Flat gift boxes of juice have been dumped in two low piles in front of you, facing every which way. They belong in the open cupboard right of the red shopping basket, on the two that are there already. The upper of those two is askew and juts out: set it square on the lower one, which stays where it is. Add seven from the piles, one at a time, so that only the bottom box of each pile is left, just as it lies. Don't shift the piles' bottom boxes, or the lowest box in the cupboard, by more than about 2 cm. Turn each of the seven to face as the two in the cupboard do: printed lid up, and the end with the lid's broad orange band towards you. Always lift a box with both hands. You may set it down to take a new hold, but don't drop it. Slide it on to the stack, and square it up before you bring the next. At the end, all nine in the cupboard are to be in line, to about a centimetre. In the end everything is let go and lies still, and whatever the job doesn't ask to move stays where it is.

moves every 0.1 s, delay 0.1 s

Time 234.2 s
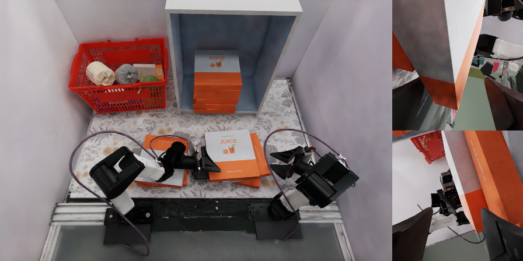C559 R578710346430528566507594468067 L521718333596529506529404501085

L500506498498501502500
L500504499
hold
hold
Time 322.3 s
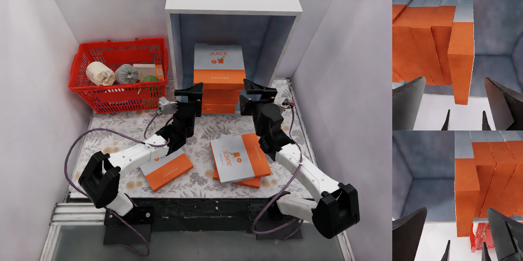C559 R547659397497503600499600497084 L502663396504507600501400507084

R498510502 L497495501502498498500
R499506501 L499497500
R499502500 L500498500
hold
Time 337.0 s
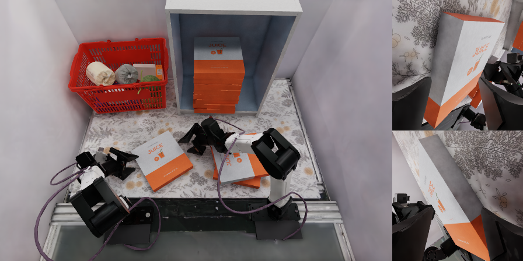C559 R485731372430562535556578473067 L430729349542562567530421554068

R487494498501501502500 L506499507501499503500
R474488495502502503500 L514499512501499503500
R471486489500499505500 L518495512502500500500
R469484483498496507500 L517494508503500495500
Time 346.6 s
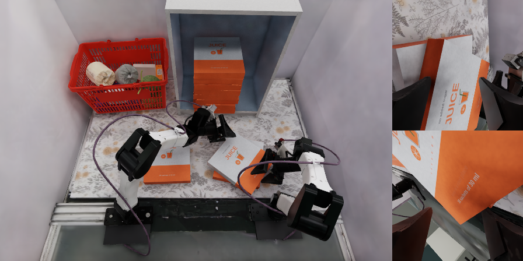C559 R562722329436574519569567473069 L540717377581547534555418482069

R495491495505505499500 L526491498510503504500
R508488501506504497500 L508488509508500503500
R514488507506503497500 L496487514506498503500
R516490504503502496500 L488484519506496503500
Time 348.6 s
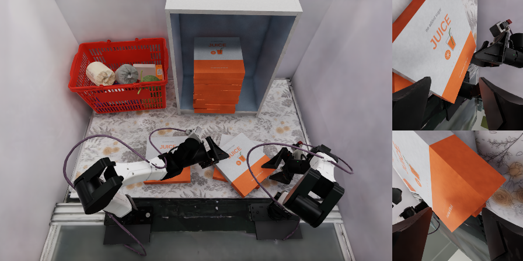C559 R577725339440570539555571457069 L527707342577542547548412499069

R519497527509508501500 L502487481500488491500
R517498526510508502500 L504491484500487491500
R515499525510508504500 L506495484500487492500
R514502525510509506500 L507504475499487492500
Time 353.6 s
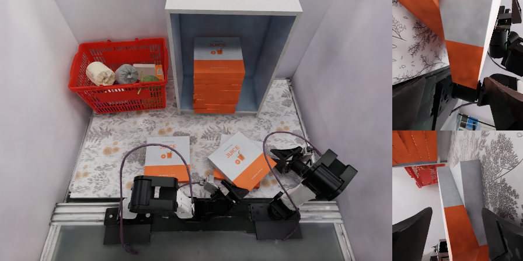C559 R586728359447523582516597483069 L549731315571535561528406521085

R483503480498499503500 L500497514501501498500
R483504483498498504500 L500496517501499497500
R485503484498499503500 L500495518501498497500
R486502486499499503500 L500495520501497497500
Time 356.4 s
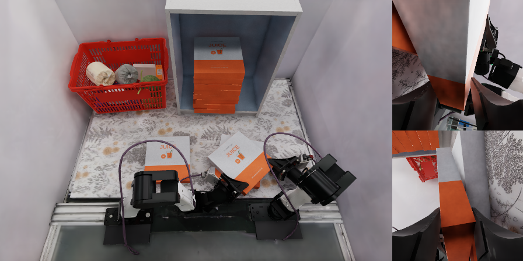C559 R581728351445521581512598484040 L551727322573530562521405521044

R500504499 L498505499
R500493506498500497490 L495491503500500503490
R499482512497500496490 L492477507500500504490
R497471518497501496490 L489468513500500504490
R495465523500502498490 L487466517501501505490
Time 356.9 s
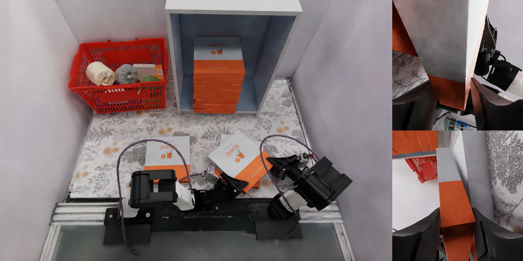C559 R580724353445525580513597479040 L550722324572530562519405523044

R493465530503502499490 L486470523502501505490
R492466535505502499490 L485473527503500505490
R496462538509500500490 L487469526506494500490
R500456539513498501490 L489465523509488496490
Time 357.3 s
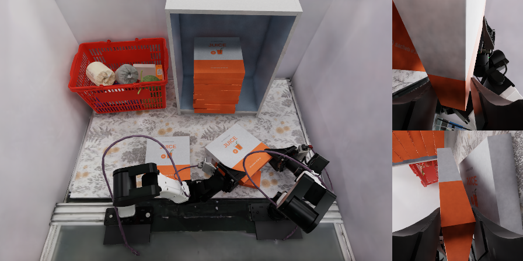C559 R576717360446527579512596475039 L546714332571531563518405525043

R500451535516498501490 L489461519512483493490
R499445534518498501462 L487457519514479492490
R496433530523498500464 L483452517515478492490
R494425527526499499465 L480450516515476492461
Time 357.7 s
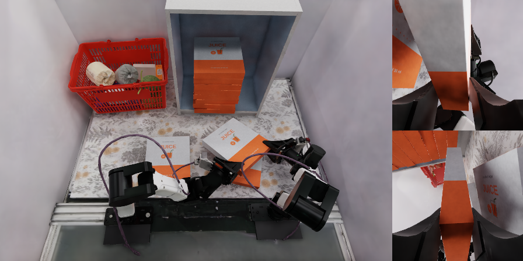C559 R574711366443522579505597477035 L544706338563521575508402520039

R493421522526501500466 L475448516515475493463
R493417519527503499466 L472447517514474494465
R497430514523503498490 L475456514510479495466
R495430510517506499490 L469454516507477498466
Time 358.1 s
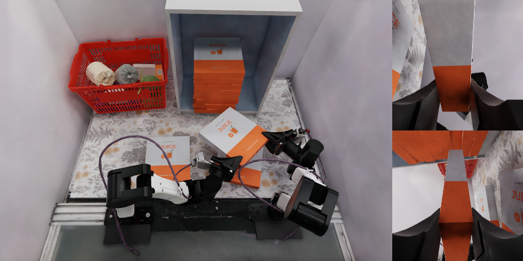C559 R570696370442508581501600491035 L541694340548506587500400507035

R492430507511508501490 L463452517504475500490
R488421503508512501490 L453440521501471499490
R486417499506514502490 L446435524499469498490
R484422494504516503490 L441437526498470498490
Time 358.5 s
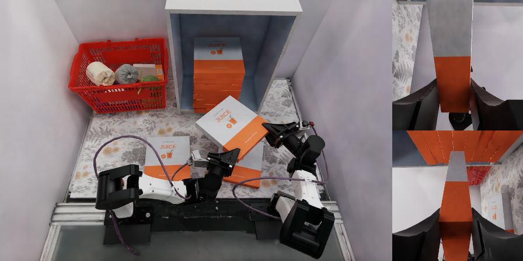C559 R566679371449504586502600497035 L535679343534502594499400503036

R482427490503517503490 L437442527498471499490
R481432486502518504490 L435446528498474499490
R480432483502519505490 L434447529498476499490
R480439485501519505490 L439452527498481498490
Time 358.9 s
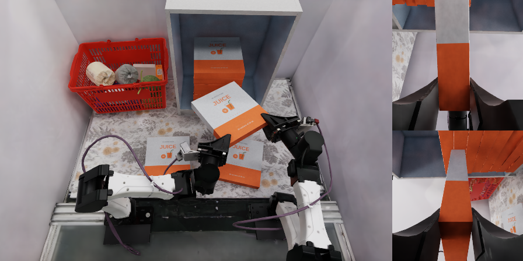C559 R560663368466505594502600495035 L523662348519504598499400504036

R480446488500519505490 L446456524498485498490
R482452489501519505490 L452461522499489499490
R483454490502520505490 L455464521500491500490
R488461491503517504490 L463471519500493500490
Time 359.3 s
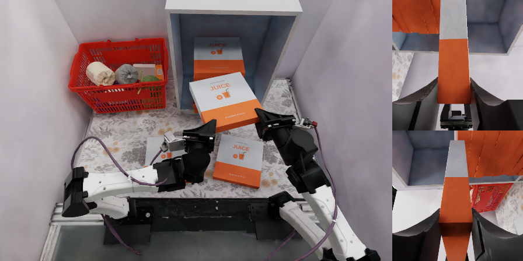C559 R551652364481508598501600492035 L510651354509506599500400506036

R493469495504514503490 L471477516500495499490
R498476497504511503490 L480482513501497499490
R499480497504509502490 L483485511501497499490
R497479497504507501490 L483483509501497498490
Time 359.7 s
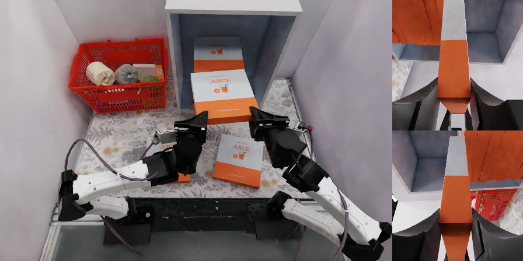C559 R548649363492508599501600492035 L506648357508507599501400507035

R496477497505505502490 L482481508502497498490
R494477497504504502490 L481481508502496498490
R493479497504503501490 L481481508502496498490
R494480497504502501490 L482482506502496498490
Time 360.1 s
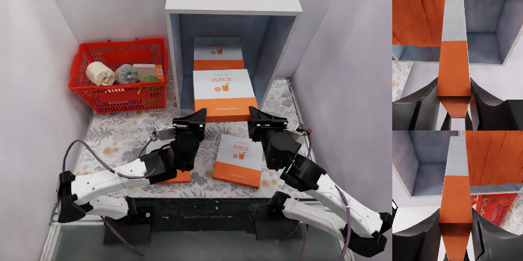C559 R547648362498508600501600492035 L504647359508507599501400507035

R496481497504500502490 L484483504502496498490
R497483497504499502490 L485485503502496498490
R497483498504499502490 L486485503502496498490
R496484498504499502490 L486485503502496498490
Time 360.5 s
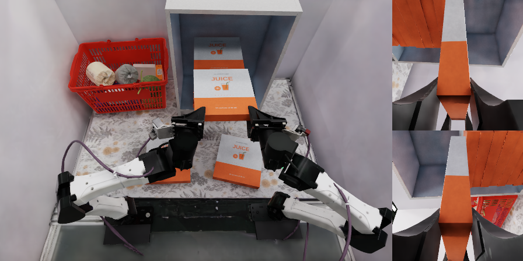C559 R546647362500508600501600492035 L504647360509508599501400507035

R496484498504498502490 L486485502502496498490
R497484498504498502490 L486486502502496498490
R498485498503499501490 L488488502502496497490
R499490499 L490491502502496497490
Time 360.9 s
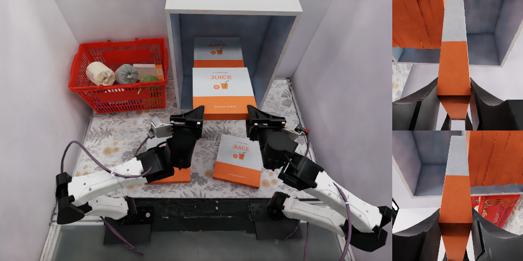C559 R545645362499506600501600494035 L502644360509507599501400507035

R501493499 L493494502501496497490
R502497500 L494497503501496498490
R503498500 L495497503501496498490
R503498500 L495498503501496498490
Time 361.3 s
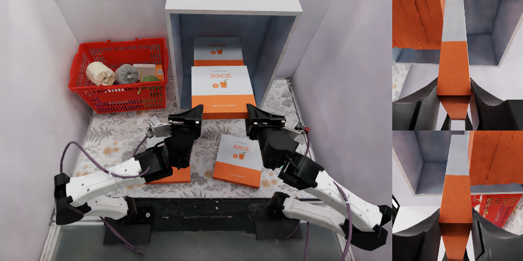C559 R544644362498506600502600494035 L502643360509506599501400506035

R503498500 L495498503501496498490
R503499500 L495498503501497498490
R502499500 L495498503501497498490
R502499500 L495499502500497498490
R502499500 L496499502500497499490
R502500500 L496499502500497499490
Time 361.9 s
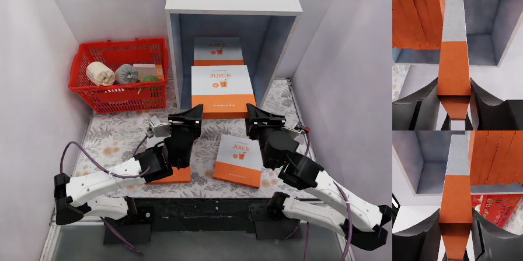C559 R544644362498505600502600495035 L502643360508506599501400506035

R502500500 L496499502500497499490
R502500499 L496499502500497499490
R502500499 L496499502500497499490
L496499502
R503500500 L497499502
R503500500 L497499502
R503500500 L497499501
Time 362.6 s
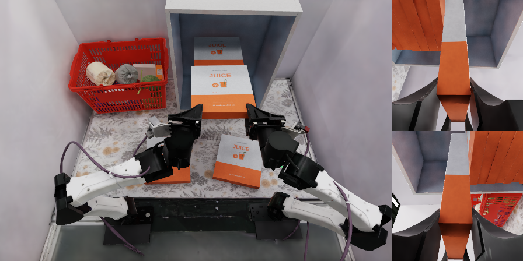C559 R544644362497505600502600495035 L501643360507506600500400506035

R503500500 L498499500
R504500500
R504500500
R504500500
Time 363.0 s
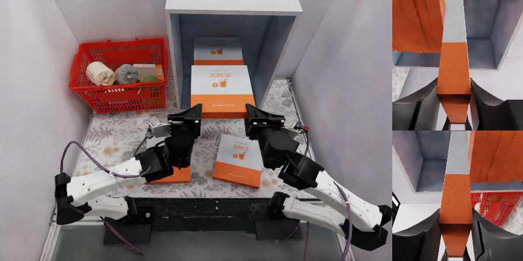C559 R543644362496505600502600495035 L501643361505506600500400506035

R505500500
R505500501
R504499514502502501490 L504499514501502499490
R503498527503502500490 L507499529502502498490
R502498538504502500490 L510500540503503498490
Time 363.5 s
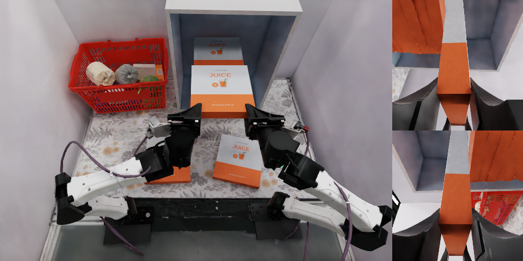C559 R543644363495505600502600495035 L501643362505506600500400506035

R500495544506502501490 L509499546504503499490
R499491545507501502490 L508496544505505500490
R500488542508501503490 L509494541505507500490
R501490543507501503490 L510496541505507501490
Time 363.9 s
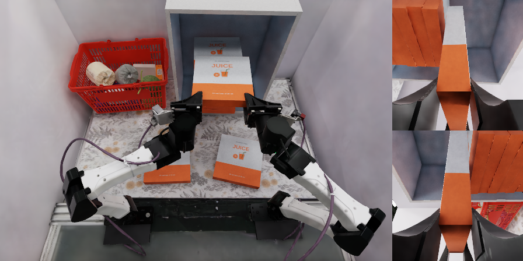C559 R544645377497504600503600496035 L501645379501504600498400504035

R502491545507501503490 L511498541505508501490
R503491542507501502490 L511498537505508500490
R503492543508501502490 L511499538505508500490
R503492544508501502490 L511499539505509500490
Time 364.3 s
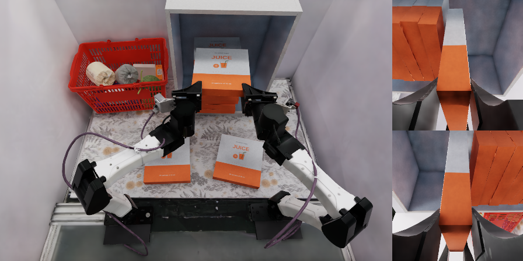C559 R543647389497504600503600496035 L501648392500504600498400504035

R504490541508501502490 L512498536505509500490
R504492540508501502490 L512500534505509500490
R505492535508501502490 L512501528505509500490
R505492531508501502490 L513500525505509500490
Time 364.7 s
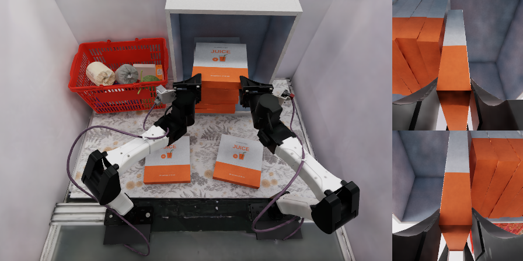C559 R543650400497503600503600497035 L500650402500503600498400503035

R505490523508501502490 L512498517505509500490
R505493519506501502490 L512499512504509501490
R505495516505501502490 L512499508503509501490
R505497516504502503490 L512500507503509501490
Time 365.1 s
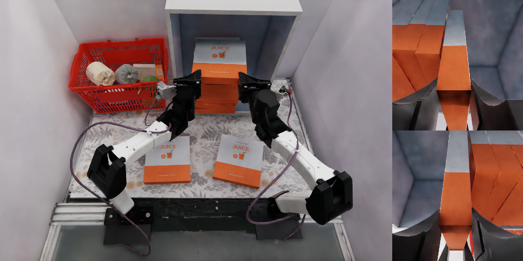C559 R543651405497502600503600499035 L500651408500502600498400502035

R506499516504502503490 L512500507503510501490
R506501515503503503490 L512501506503510501490
R507503515503503503490 L512502505502510501490
R507505516502503503490 L513502505502510501490
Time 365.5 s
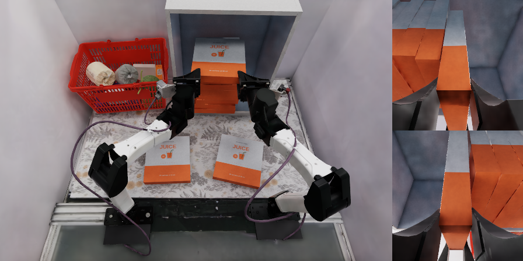C559 R542651407497501600503600499035 L499652410499501600498400501035

R508506516502503503490 L513502505502510502490
R508505514501503503490 L514502504502510502490
R509504513501503502490 L514502502501510501490
R509504511501503502490 L515502501501510501490
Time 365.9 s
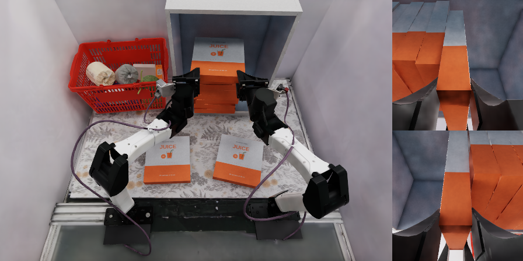C559 R542652408496500600502600500035 L499652411499501600499400501035

R509504511501503502490 L515501500501510501490
R509503511501503502490 L515502500501510501490
R509504511501503502490 L515502500501510501490
R509503510501504502490 L515501500501510501490
R510502507501504502490 L515501498501510501490
